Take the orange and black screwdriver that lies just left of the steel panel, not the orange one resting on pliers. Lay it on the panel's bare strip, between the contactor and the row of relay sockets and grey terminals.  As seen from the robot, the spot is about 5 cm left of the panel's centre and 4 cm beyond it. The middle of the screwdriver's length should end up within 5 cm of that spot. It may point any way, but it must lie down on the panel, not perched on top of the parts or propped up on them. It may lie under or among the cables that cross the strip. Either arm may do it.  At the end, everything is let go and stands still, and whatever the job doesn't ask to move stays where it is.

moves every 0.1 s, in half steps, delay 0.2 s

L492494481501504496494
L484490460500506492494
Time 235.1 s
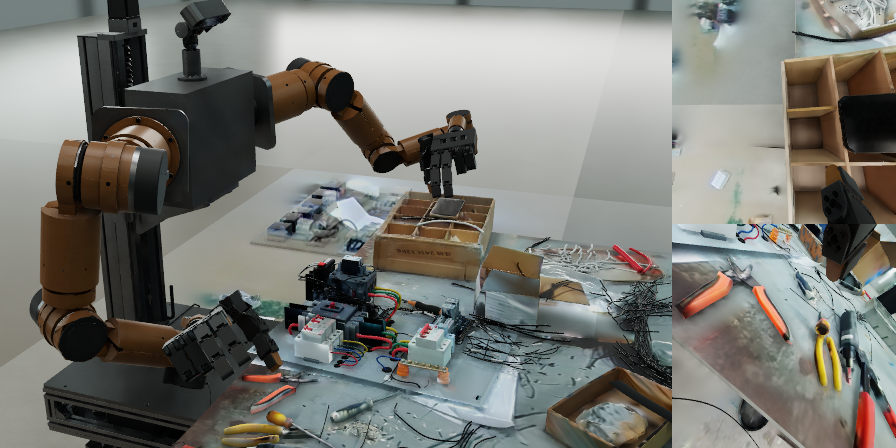C521 R463689560574561472535502594150e376683588 L577681803501600501540501408151e536670854

L475486436502510487489
L467480419503514483489e497506484
L460474402502518481485e501504475
L454474393504520479486
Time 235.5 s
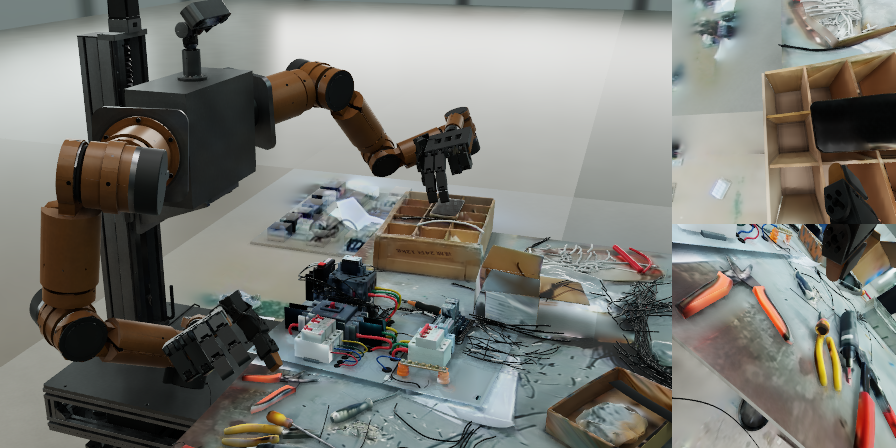C521 R463689560574561472535502594150e376683588 L572678789511599502533498406134e536671849

L454470387501520477485
L453470387501520477485
L454476387501520477486
L458480386502520479486
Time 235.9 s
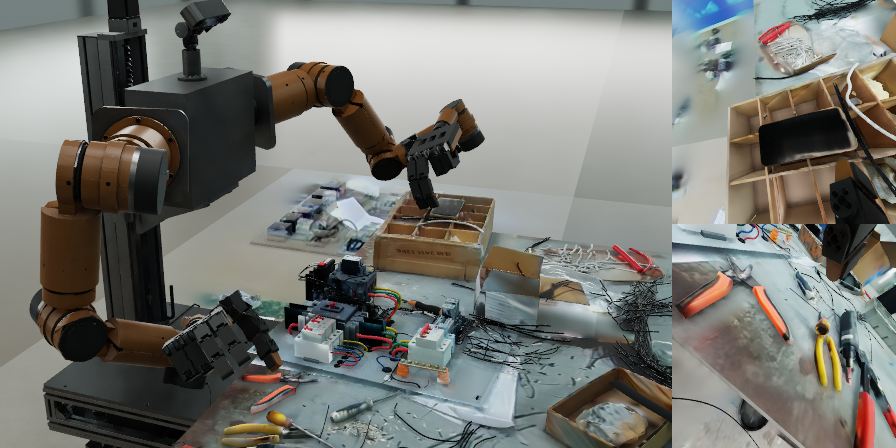C521 R463689560574561472535502594150e376683588 L562672764527596502518497402104e538671838

L464502385502518481492
L472524383503514483492
L472532383501514485491
L472536383502514487492
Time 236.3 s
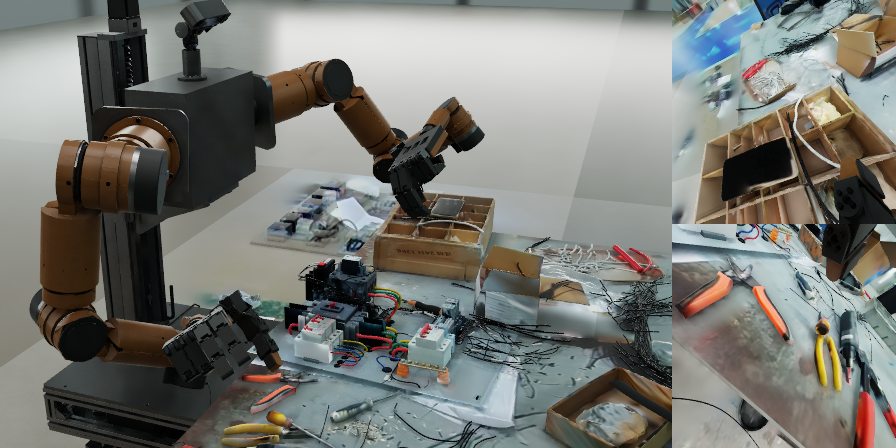C521 R463689560574561472535502594150e376683588 L554674735543590499503497400077e538668821

L472536383503512487492
L472534383501514485492
L473536389502514487492
L475536395502512489492
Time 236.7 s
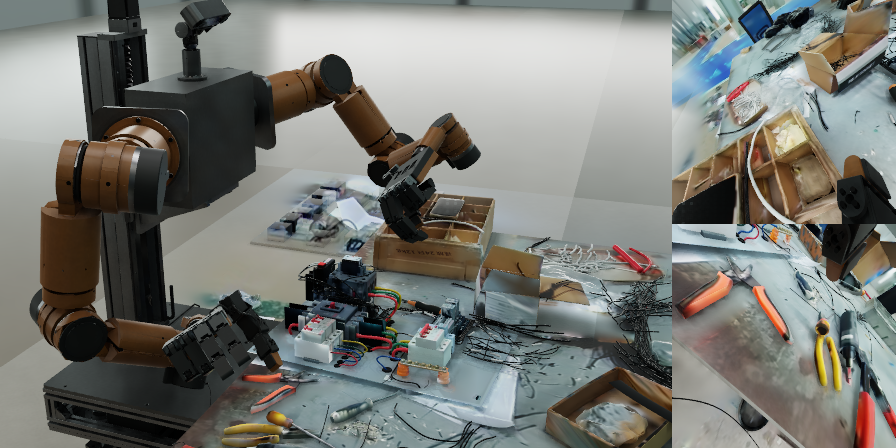C521 R463689560574561472535502594150e376683588 L549683709553585495493499400060e534665805

L479542417501508494500
L481550437502504498500
L485550454
L487548466
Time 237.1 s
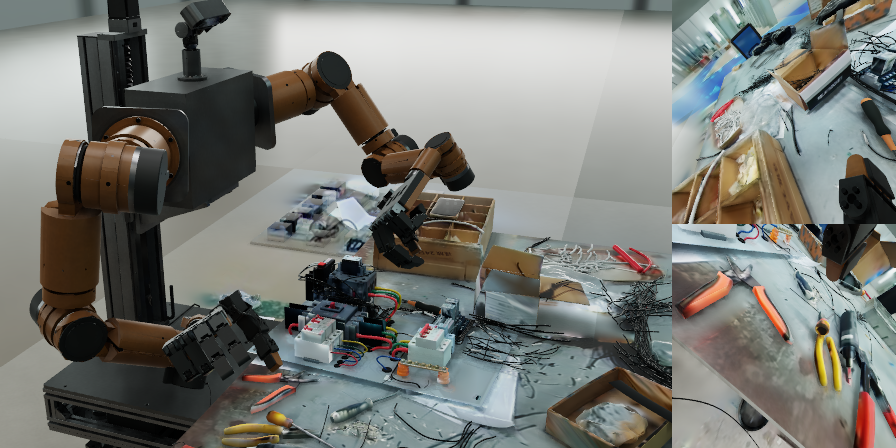C521 R463689560574561472535502594150e376683588 L546692693557582493488500401055e530662795

L491538475500500500496
L492528483
L494516493
L498502498
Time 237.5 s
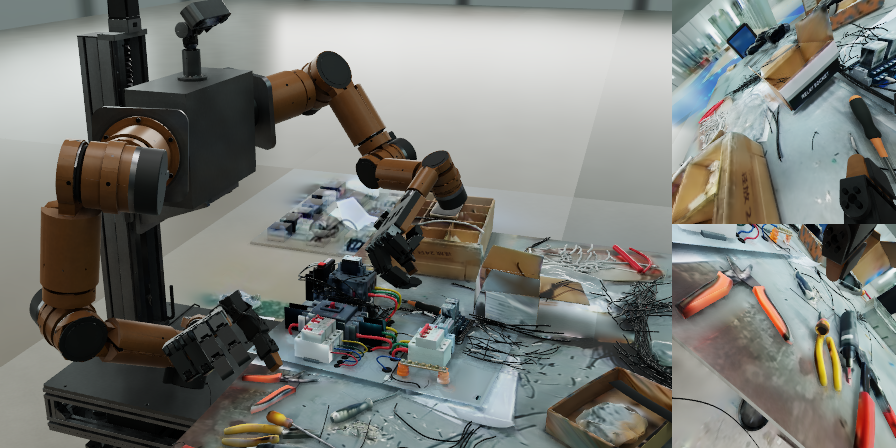C521 R463689560574561472535502594150e376683588 L544700687557582493488500401051e527662791

hold
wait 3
L508508488
L516514476
L519514472
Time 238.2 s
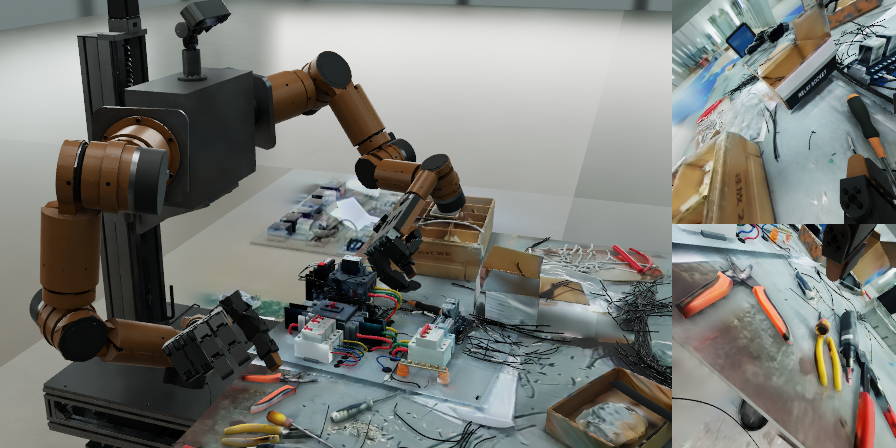C521 R463689560574561472535502594150e376683588 L545702685557582493487500401051e527660788

L520516469500498502500
L519518472
L516522476
L510522488
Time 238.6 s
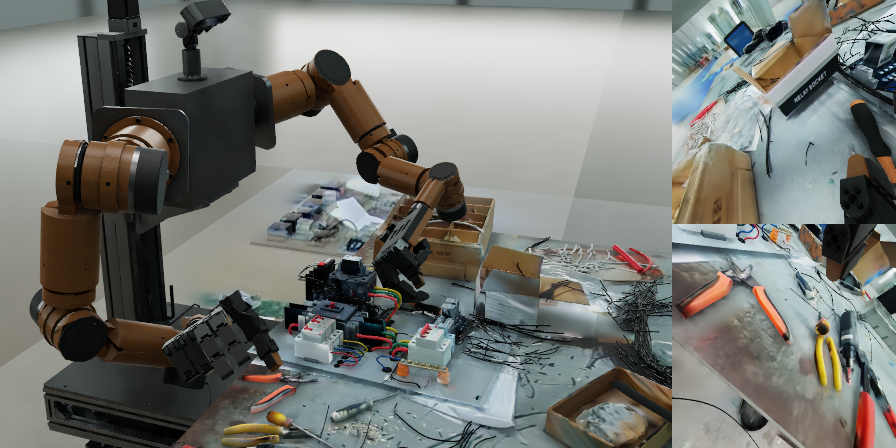C521 R463689560574561472535502594150e376683588 L549706680557582493488500401051e527655783

L503520495
L511512506
L519504514500496502500
L528502515500494502500
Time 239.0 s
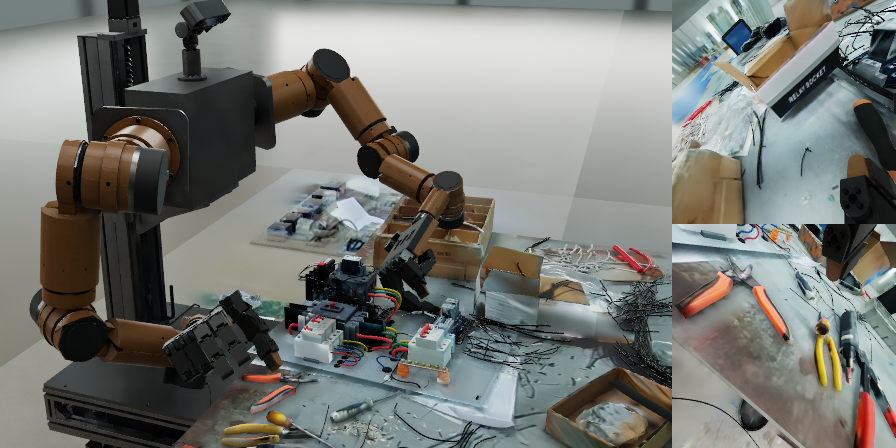C521 R463689560574561472535502594150e376683588 L552710679557582494489500401051e528652781

L534502516500492500500
L534500518500492500500
L531502520500492502500
L527500521500492502500
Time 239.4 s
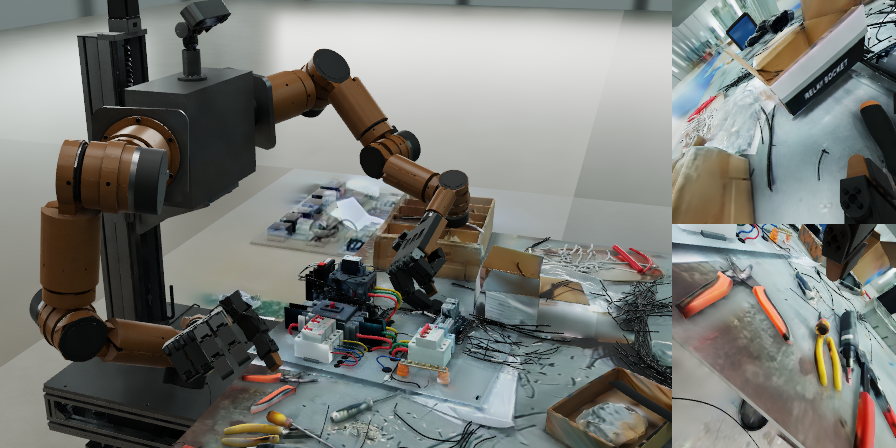C521 R463689560574561472535502594150e376683588 L558710682557582497494500400051e530653783

L525500523500492502500
L521500531500492502500
L515502534500492500500
L511504534500492500500
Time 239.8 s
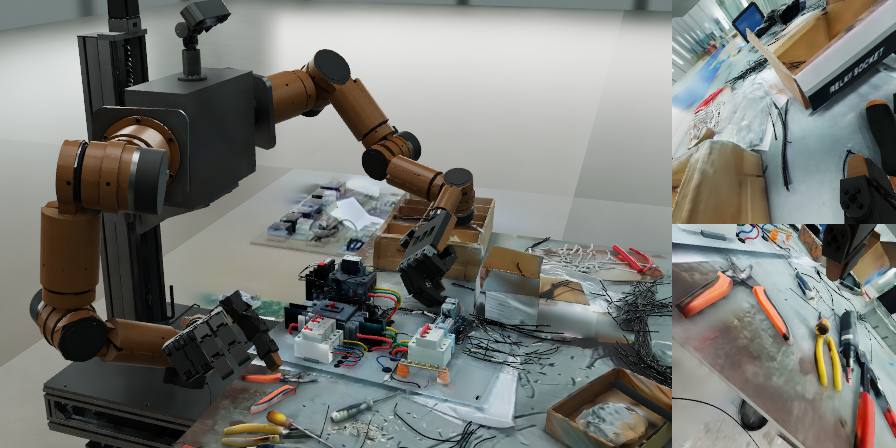C521 R463689560574561472535502594150e376683588 L563709688555584500500500400051e531656788

L507504535500492502500
L504502528
L502502522500496500500
L504498507498494502500
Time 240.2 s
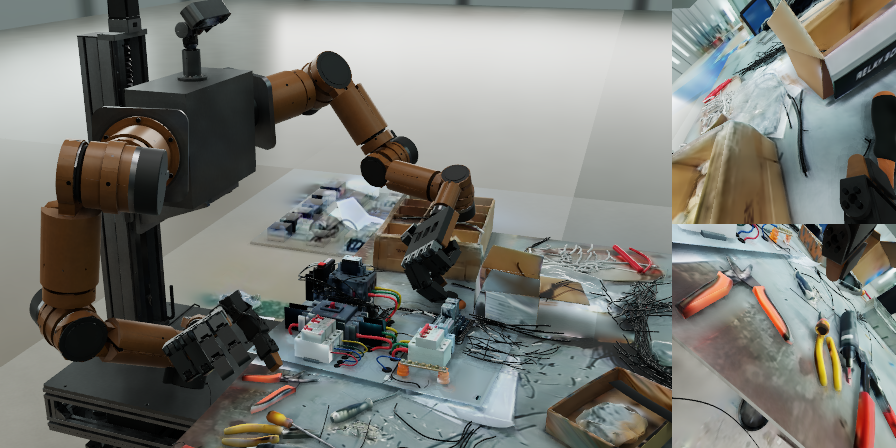C521 R463689560574561472535502594150e376683588 L565710694554584503505500400051e530662794

L503496493499496504500
L501498494
hold
hold
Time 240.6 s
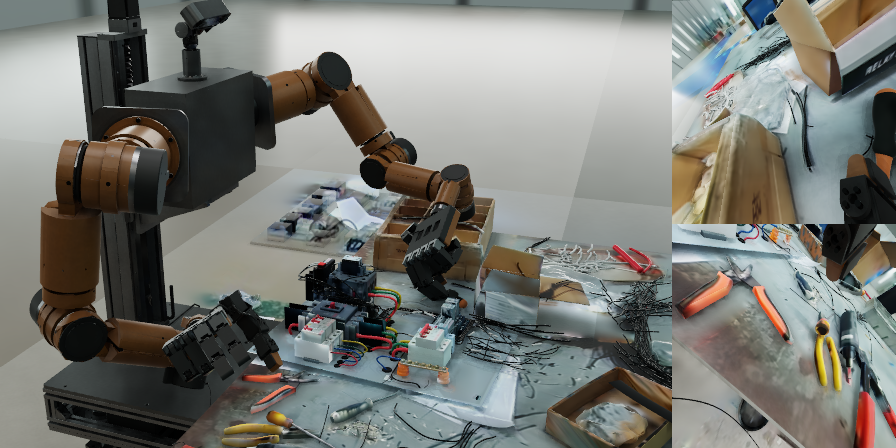C521 R463689560574561472535502594150e376683588 L565709695552585504508500400051e530663795

hold
L503500495496510491500
L506500491494522483500
L508500488494524481500
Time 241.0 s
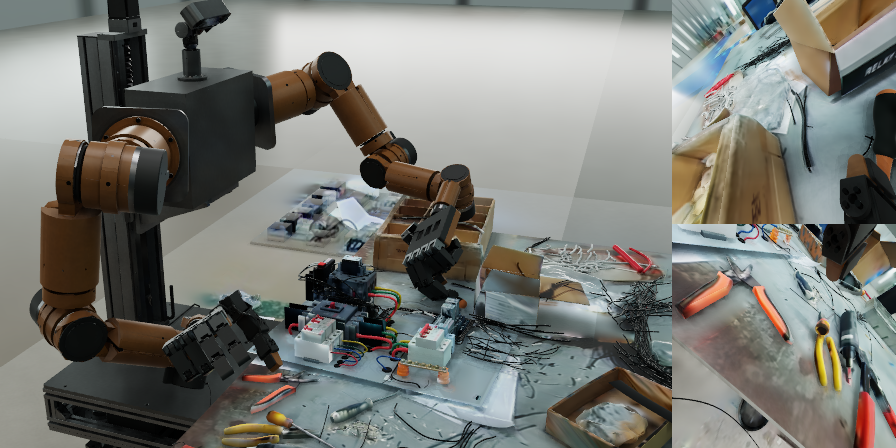C521 R463689560574561472535502594150e376683588 L566710694557582499502498400051e531662794

L508498488492524479500
L504502491493520485500
L505506493496514489500
L501508494501504496491
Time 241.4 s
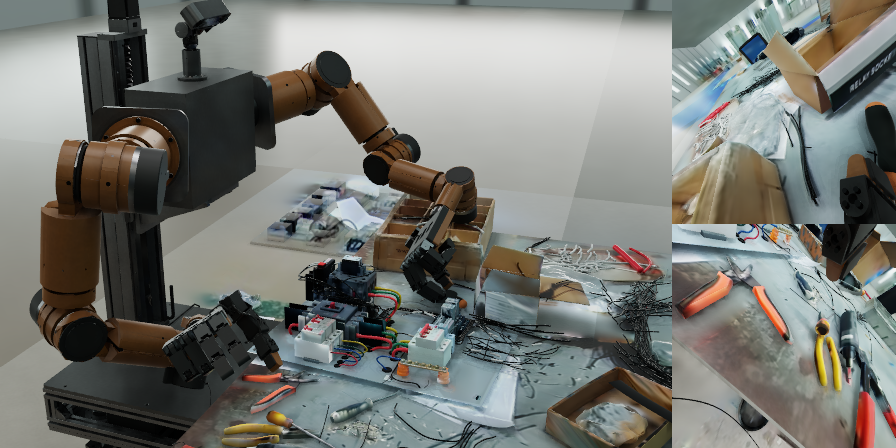C521 R463689560574561472535502594150e376683588 L567710692566574485486493401051e533659793

L496508493506498501491
L494506491506498501492
L494506489507496503492
L496506491507494503491
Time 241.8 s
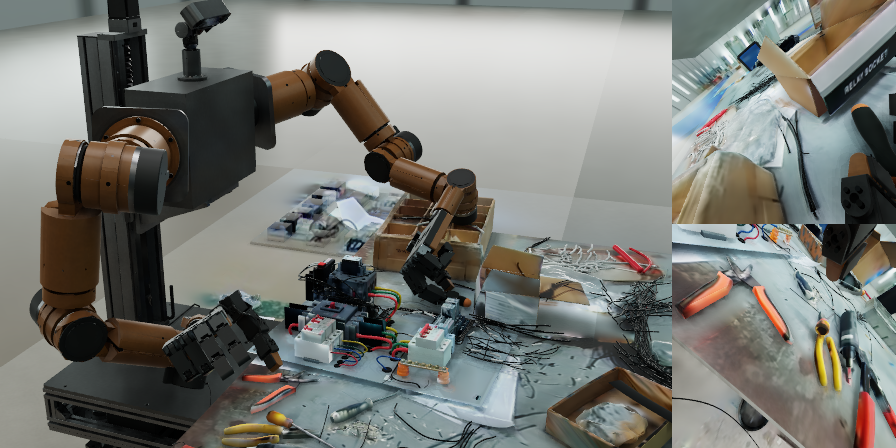C521 R463689560574561472535502594150e376683588 L567711690567573487485496401035e533657791

L494504491506496501493
L497502495
L500500500500500500500
L500500500500500500500
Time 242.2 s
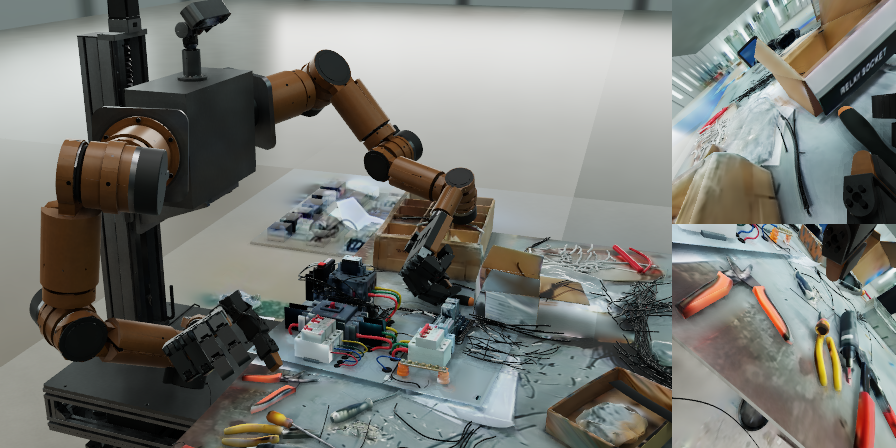C521 R463689560574561472535502594150e376683588 L566712689567574491487500401025e533656789

L500508500
L500510498
L498498498
hold
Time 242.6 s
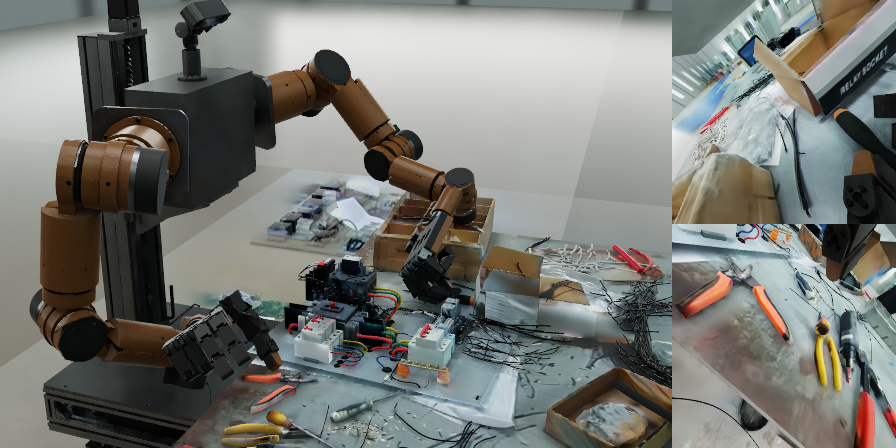C521 R463689560574561472535502594150e376683588 L566712689567574492488500401025e533655789

hold
hold
L500498500
L500494500
L490498502501492504500
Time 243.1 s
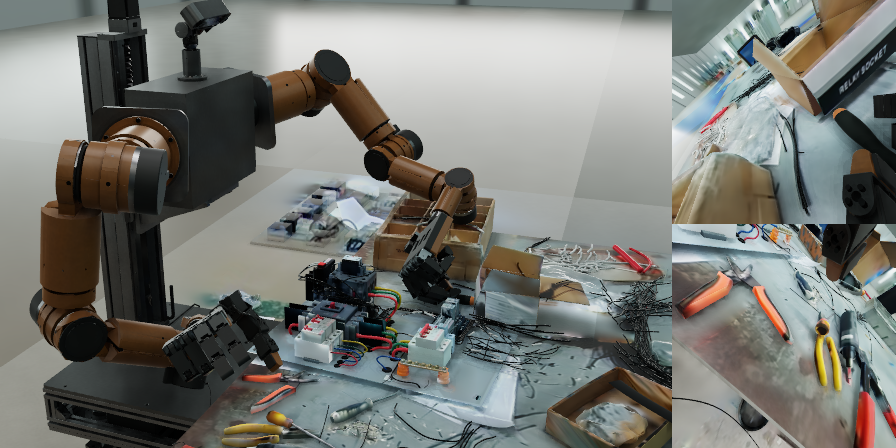C521 R463689560574561472535502594150e376683588 L566712689567574492488500401025e532657789

L482502504502484508500
L478504502502482508500
L476502501500480508500
L476502501498478509500
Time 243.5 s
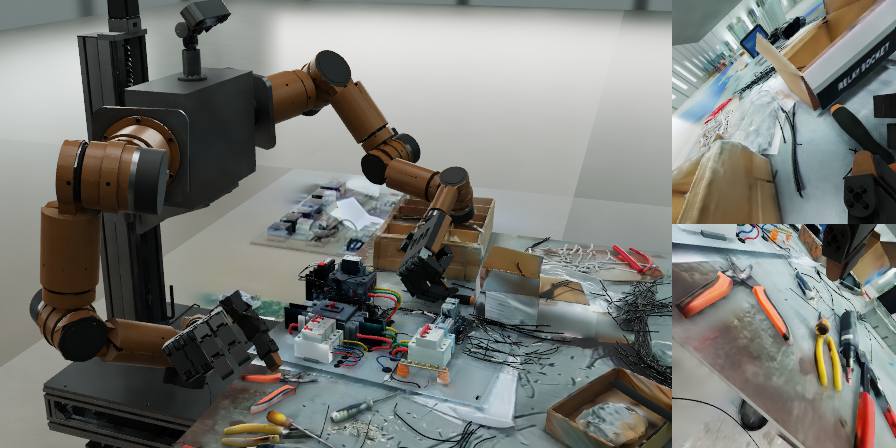C521 R463689560574561472535502594150e376683588 L563711689563577500498501400025e529661791

L478504502500478508500
L480504502500478508500
L480502500497476507500
L482504502499480506500
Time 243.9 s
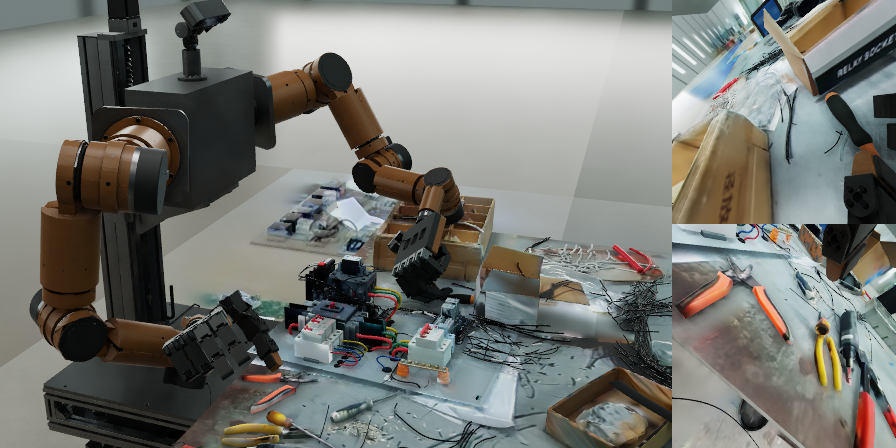C521 R463689560574561472535502594150e376683588 L558712689556582511519501402025e522668795

L486504501499486506500
L494500499498494502500
hold
hold
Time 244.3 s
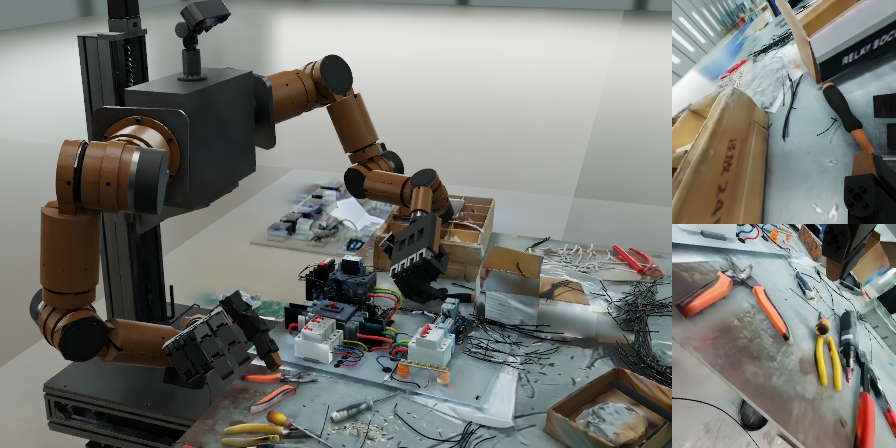C521 R463689560574561472535502594150e376683588 L555712690552584515527501404025e519671796

hold
L502494502
L505488503
L516488507500506500511
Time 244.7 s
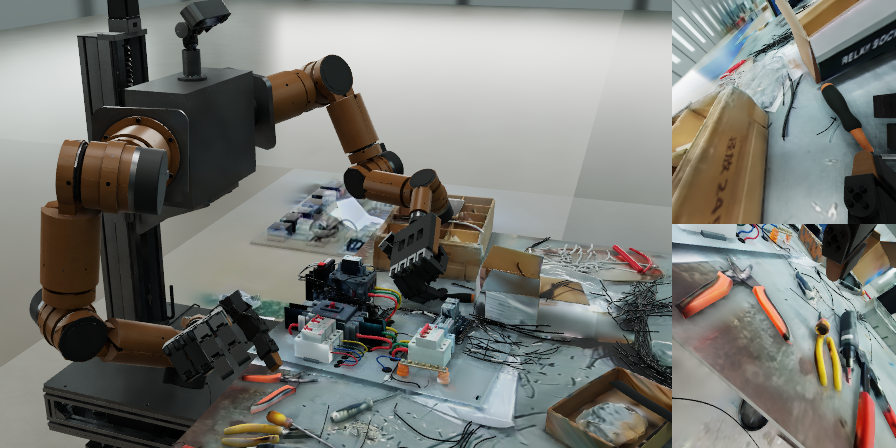C521 R463689560574561472535502594150e376683588 L555712690552584515527501404025e520671796

L527490511502514500511
L534494505500516500505
L536496499500514500500
L536496495500512500500
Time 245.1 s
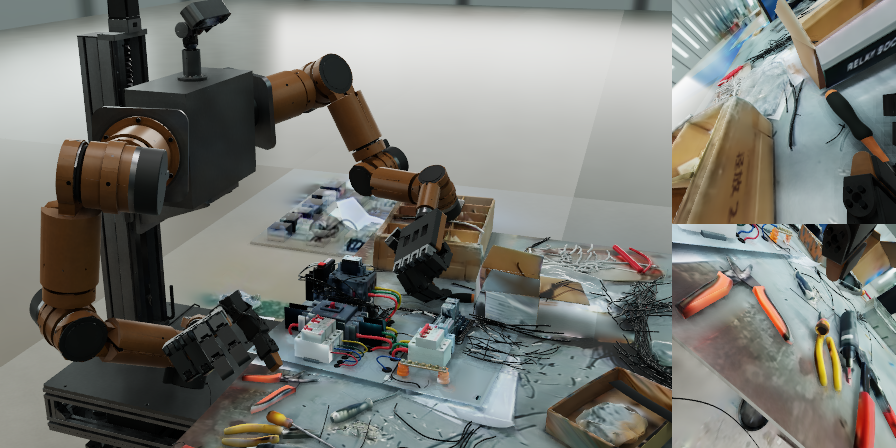C521 R463689560574561472535502594150e376683588 L560710691554584511518501402038e524667795

L537496492500512500500
L529498494500510502500
L523496493500508500500
L513498493500504500490
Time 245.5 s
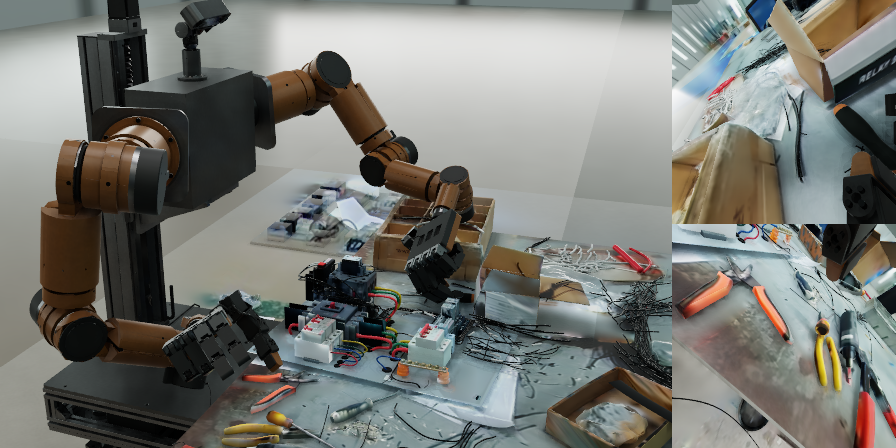C521 R463689560574561472535502594150e376683588 L568710690554584506509501400039e531659790

L503500493500500500490
L500506498500500500494
L500510500500500500495
L500508500500500500495
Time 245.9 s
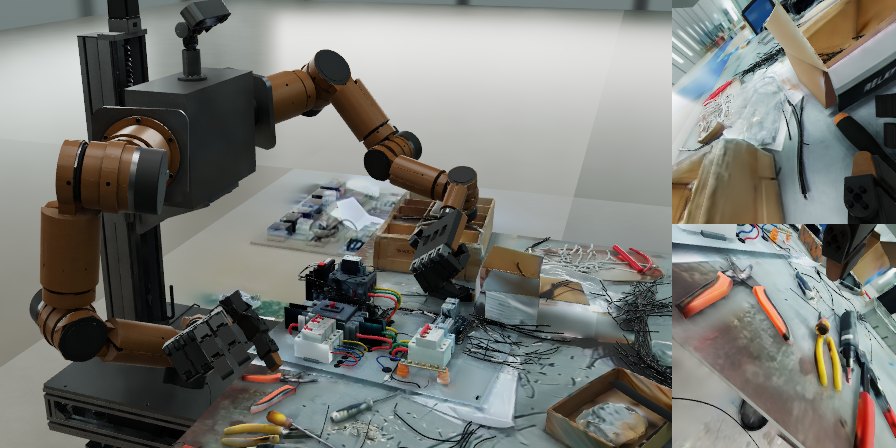C521 R463689560574561472535502594150e376683588 L569711689555583505507501400024e533655788

L500508500
L500500500
L500500500
L500492498
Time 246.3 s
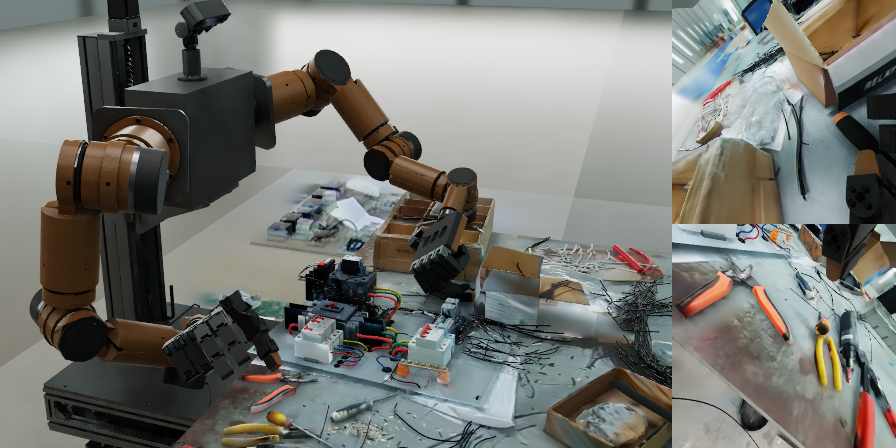C521 R463689560574561472535502594150e376683588 L569710689555583505507501400018e533655788

L500490500
hold
hold
hold
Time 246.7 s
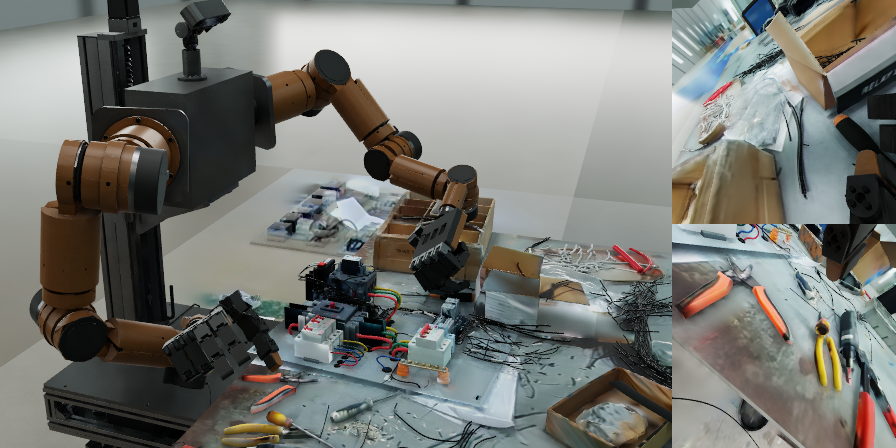C521 R463689560574561472535502594150e376683588 L569709689555584505507501400018e533655788

L502500502500500500519
L502500502498500500519
L503500504
L503502504
L502500502
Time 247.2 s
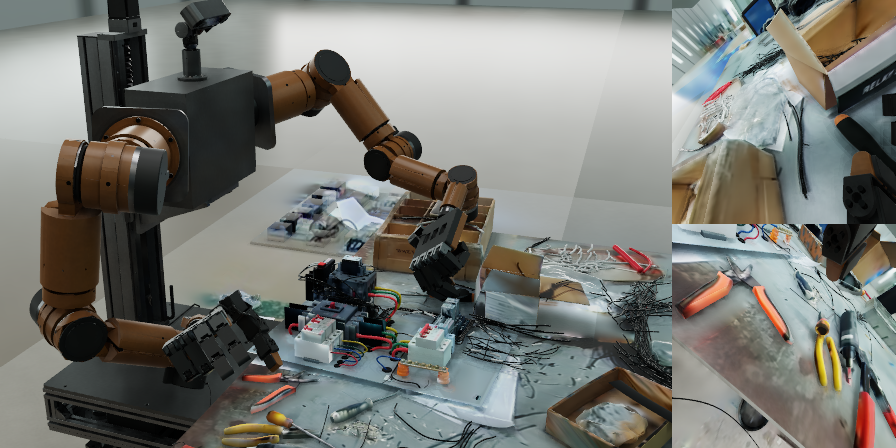C521 R463689560574561472535502594150e376683588 L569709689555584504507501400037e533655788

L502500502
L502504502
L500504502
L500504500
L502504500
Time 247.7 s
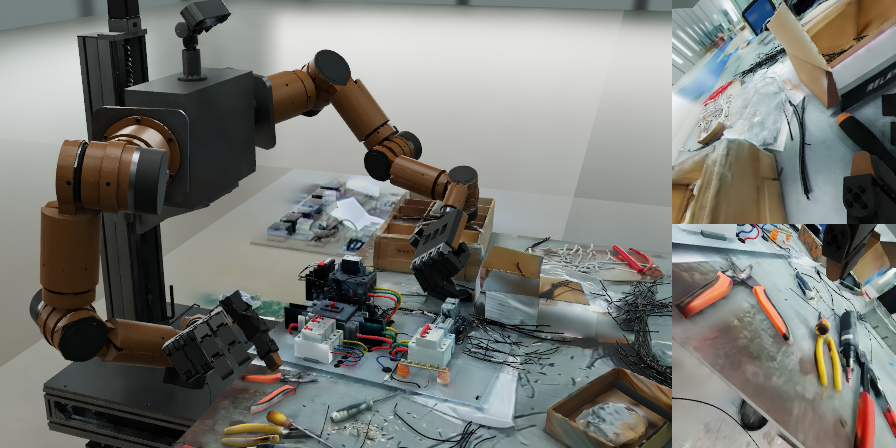C521 R463689560574561472535502594150e376683588 L570710690555584504507501400036e533656789

L500504500
L500504500
L500504500
L500504500
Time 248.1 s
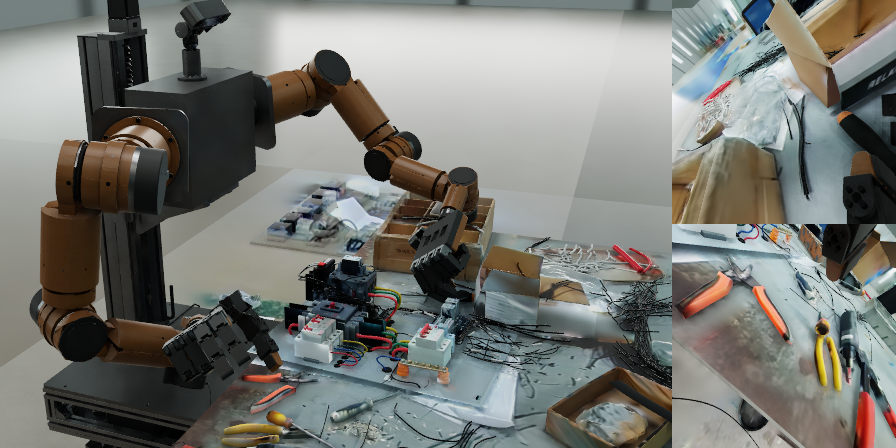C521 R463689560574561472535502594150e376683588 L570711690555584504507501400036e533656789

L502504500
L502504500
L500502500
L500504500
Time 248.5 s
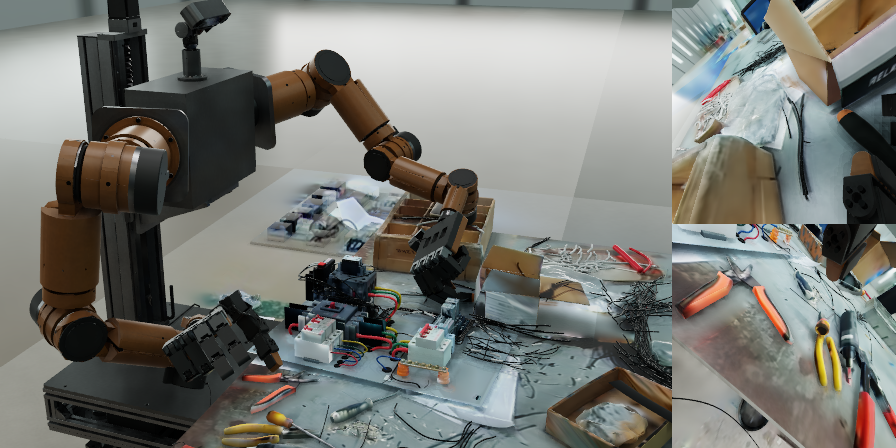C521 R463689560574561472535502594150e376683588 L570712690555584504507501400036e533656789

L500504498
L500504498
L500500500
L500500500
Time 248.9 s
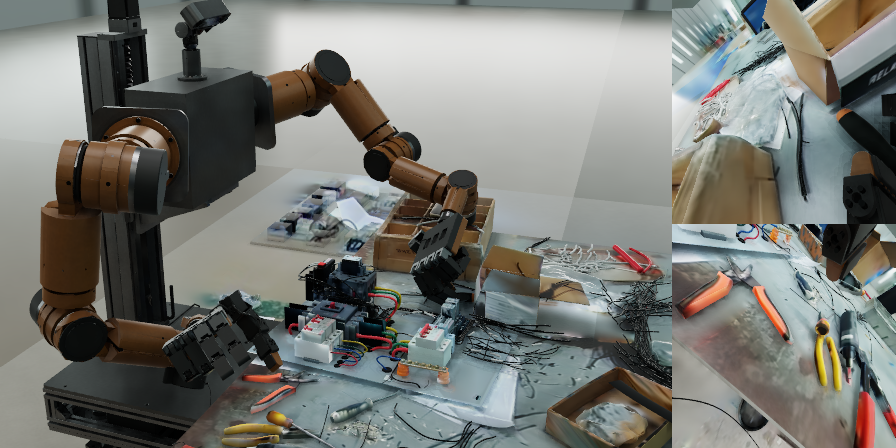C521 R463689560574561472535502594150e376683588 L570713690555584504507501400036e532656788

hold
hold
hold
L500500500500500500491
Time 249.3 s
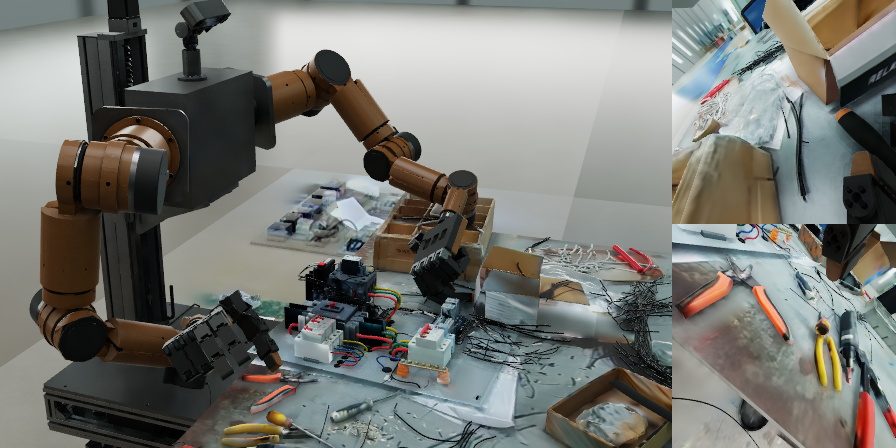C521 R463689560574561472535502594150e376683588 L570713690555584504507500400036e532656788

L500498498500500500491
L500500498500500500488
L500500498500500500490
hold
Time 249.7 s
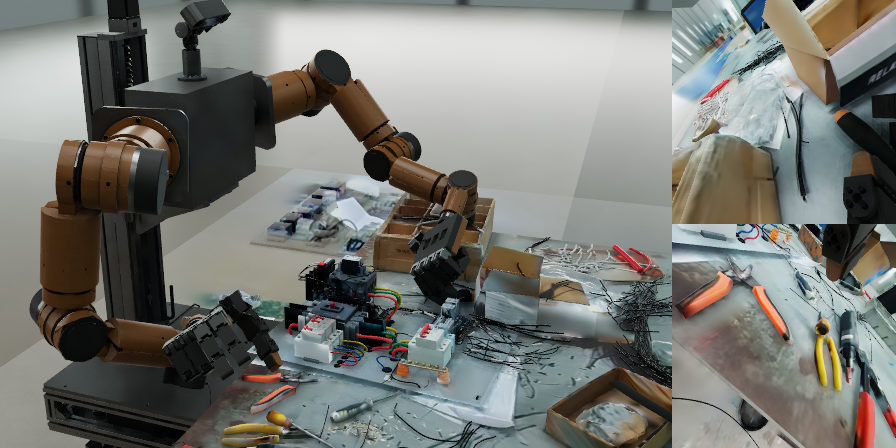C521 R463689560574561472535502594150e376683588 L570713689555584504507500400018e532656788

hold
hold
hold
L496498499
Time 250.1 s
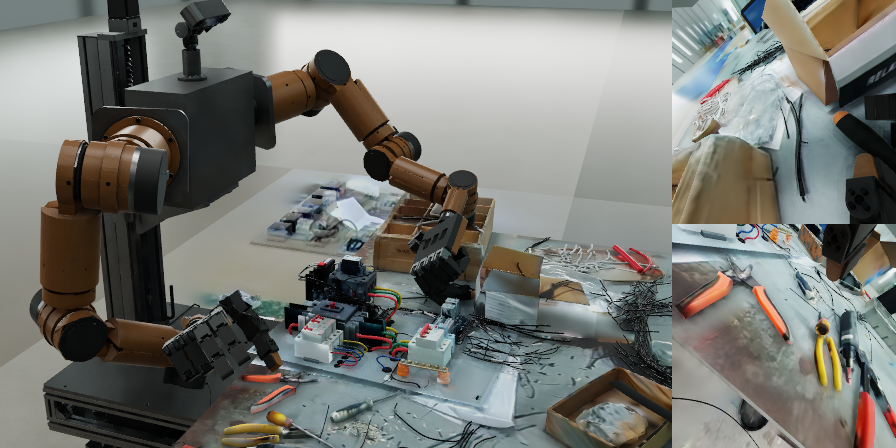C521 R463689560574561472535502594150e376683588 L570712689555584504507500400017e532657789

L490496500
L480498500500494500500
L472500502500490500500
L468504502500492500500
L468502502500492500500
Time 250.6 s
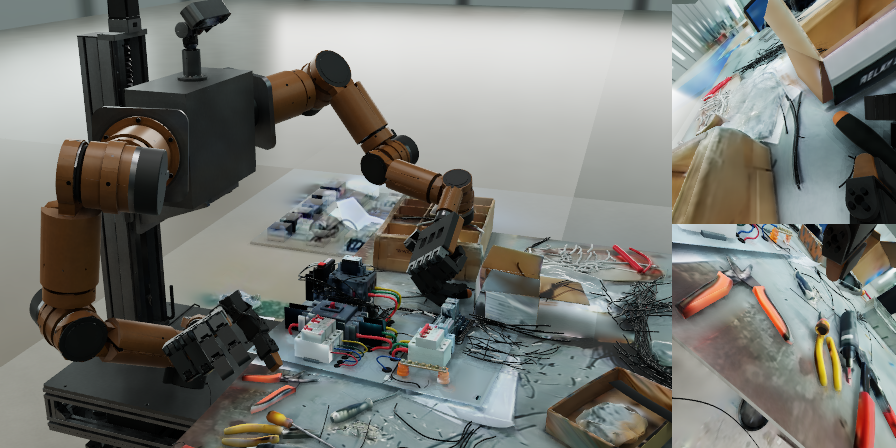C521 R463689560574561472535502594150e376683588 L565712690554584507512500401017e528661791

L468502502502492500500
L470502502502492500500
L476500503500492498500
L482500502500494498500
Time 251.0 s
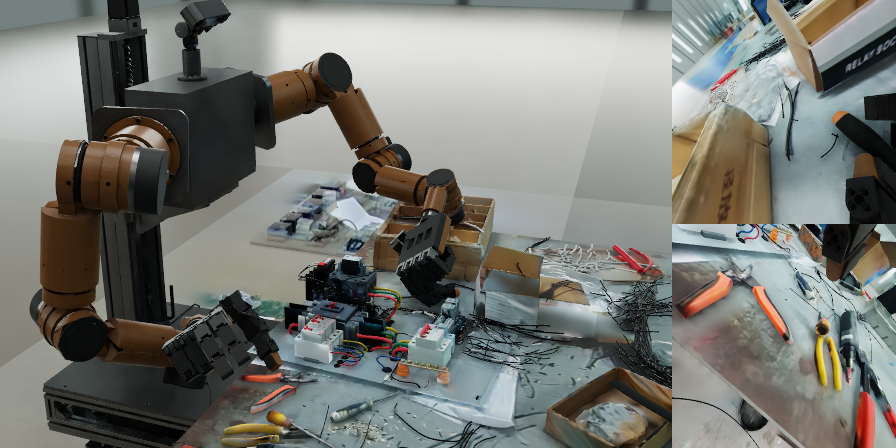C521 R463689560574561472535502594150e376683588 L559712690553584511518501402017e524667794

L490502500
hold
hold
hold
